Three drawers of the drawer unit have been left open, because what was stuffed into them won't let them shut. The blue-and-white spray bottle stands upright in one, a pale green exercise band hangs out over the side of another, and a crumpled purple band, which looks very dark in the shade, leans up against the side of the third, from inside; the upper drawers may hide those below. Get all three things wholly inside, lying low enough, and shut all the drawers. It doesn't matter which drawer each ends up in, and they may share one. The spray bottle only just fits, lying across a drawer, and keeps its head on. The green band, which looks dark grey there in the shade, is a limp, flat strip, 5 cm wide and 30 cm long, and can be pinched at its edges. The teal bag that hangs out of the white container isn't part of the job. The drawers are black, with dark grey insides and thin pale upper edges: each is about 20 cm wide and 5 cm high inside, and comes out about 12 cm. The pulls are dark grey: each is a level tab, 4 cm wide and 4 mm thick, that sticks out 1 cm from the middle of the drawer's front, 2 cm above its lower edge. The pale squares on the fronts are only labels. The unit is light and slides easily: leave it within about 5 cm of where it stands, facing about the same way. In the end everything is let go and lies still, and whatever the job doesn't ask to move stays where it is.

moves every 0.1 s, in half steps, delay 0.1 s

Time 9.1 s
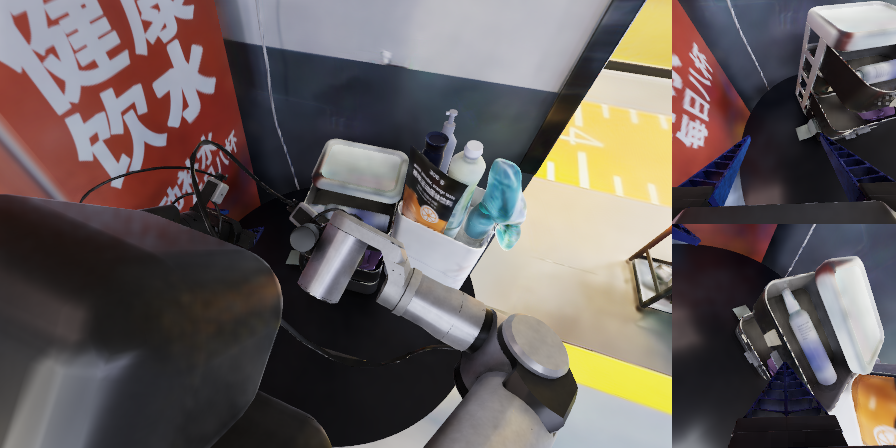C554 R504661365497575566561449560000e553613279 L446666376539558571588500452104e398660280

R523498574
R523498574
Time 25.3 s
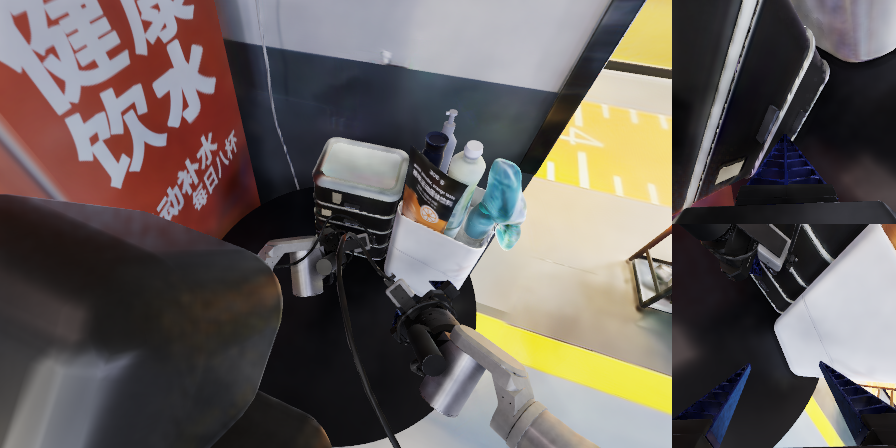C554 R546687336494566575573452548100e576610232 L505712389533569564525559423000e428639317

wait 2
L485486475500500500515
L468474448500500500515
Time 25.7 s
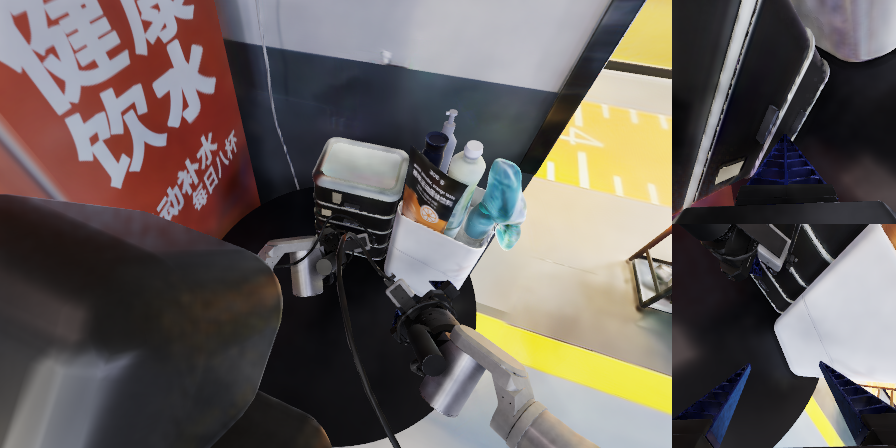C554 R546687336494566575573452548100e576610232 L504710388532569564525560423003e425640317

L461472437498502499531
L464474439498502499521
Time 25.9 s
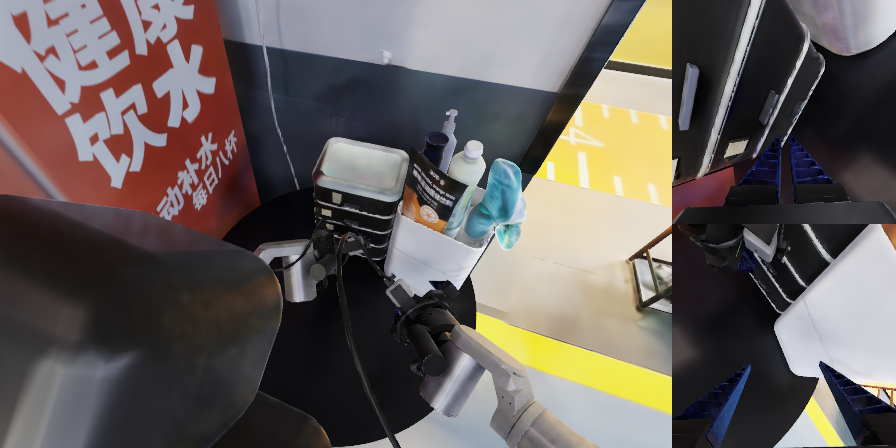C554 R546687336494566575573452548100e576610232 L499708382532570564524559423023e418642318

L463474450500502500533
L462474454501502498523
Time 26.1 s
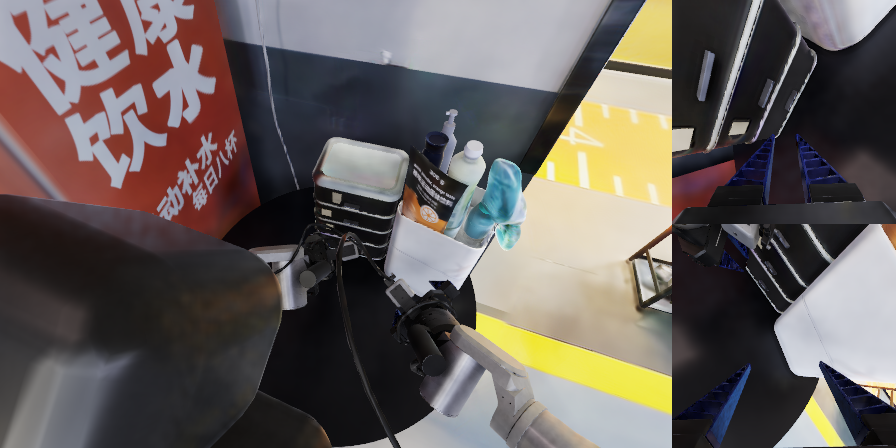C554 R546687336494566575573452548100e576610232 L495705377532570564524559423043e412643317

L458474458501500498535
L459476456498500499524
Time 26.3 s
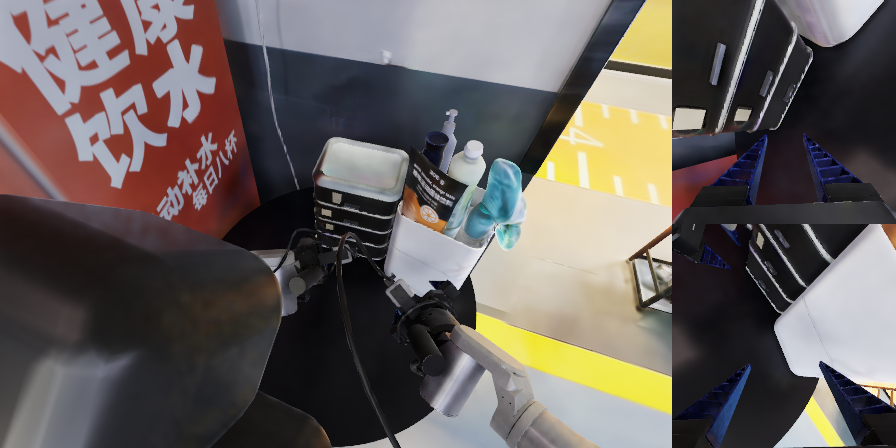C554 R546687336494566575573452548100e576610232 L491702373532569565525560424065e407644317

L460474457498502499536
L459474459498502499524
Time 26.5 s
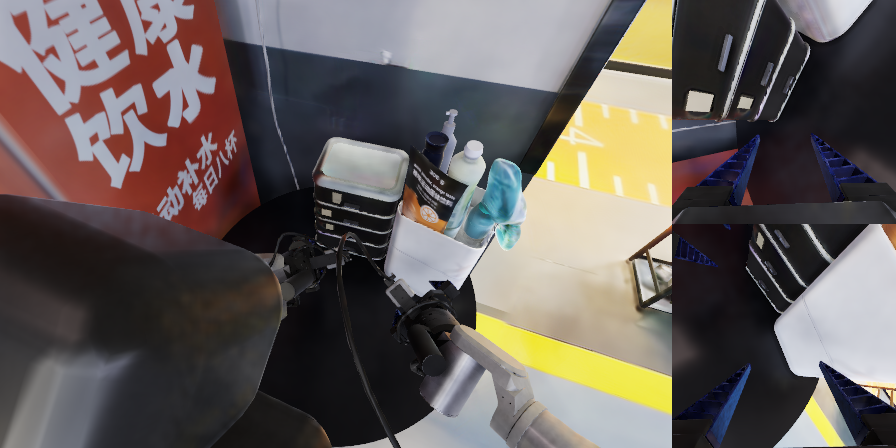C554 R546687336494566575573452548100e576610232 L486699369533569564524559423087e402644316

L476486474498500499513
L494496487
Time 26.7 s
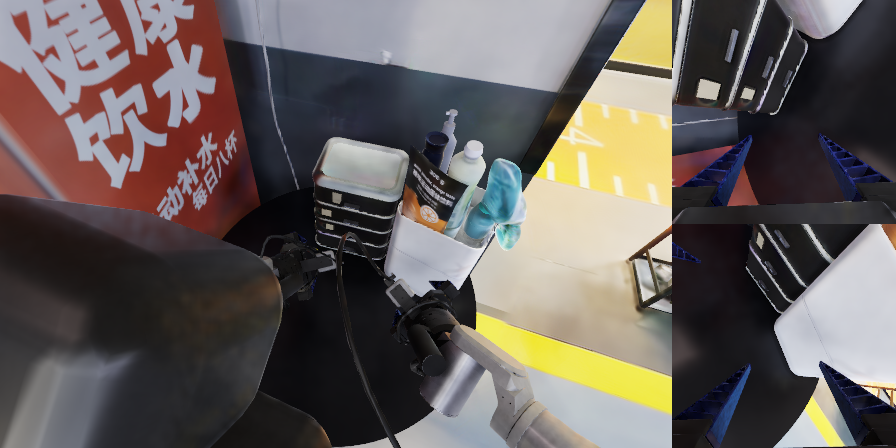C554 R546687336494566575573452548100e576610232 L483698367533570564524559423100e399644316

L500500496
hold
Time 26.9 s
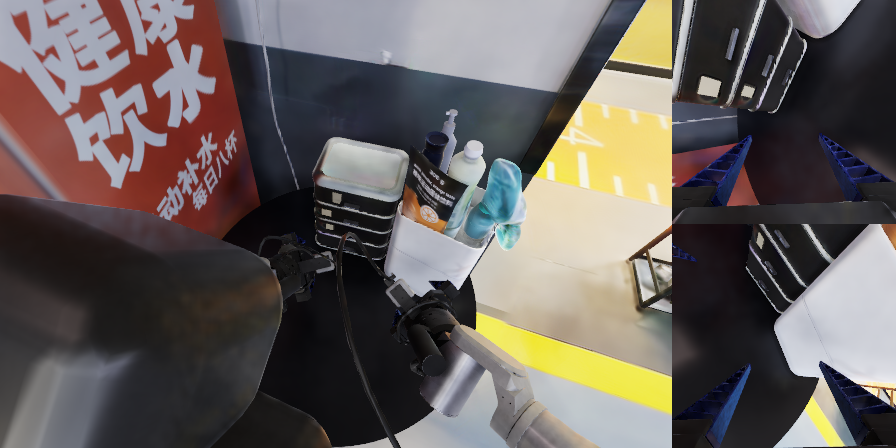C554 R546687336494566575573452548100e576610232 L483698366533570564525559423100e398644316

hold
hold
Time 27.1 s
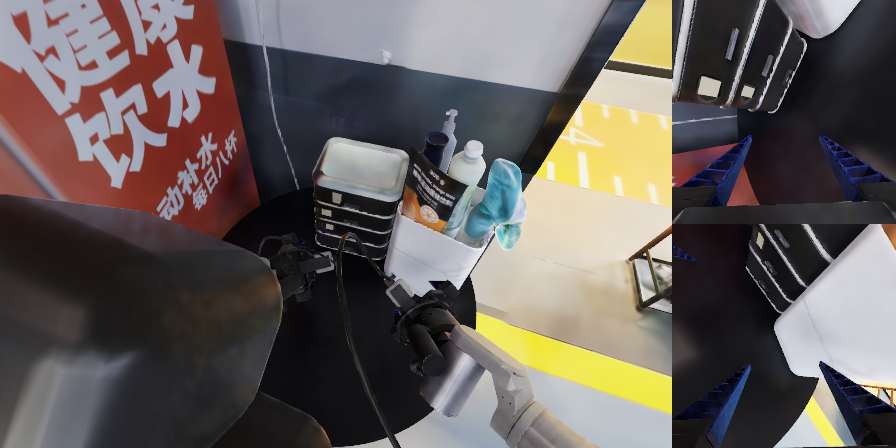C554 R546687336494566575573452548100e576610232 L483698366533570564525559423100e398644316

hold
hold
